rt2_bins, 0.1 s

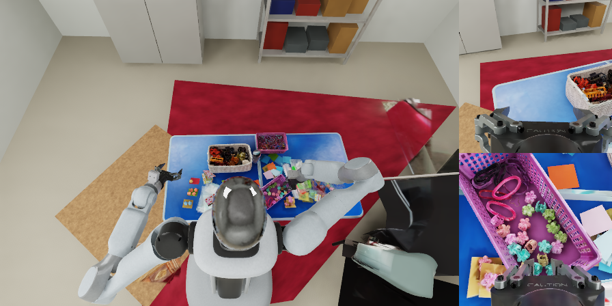R 374 -326 34, 0 26 -97, 100 8 3, 28. L 417 316 242, 77 -24 -59, -30 -95 -1, 101. Camera -117 35 1432, 46 -2 -89, 0 -100 2

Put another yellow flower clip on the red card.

0 128 128 126 128 128 128 186 128 128 128 128 128 128 0
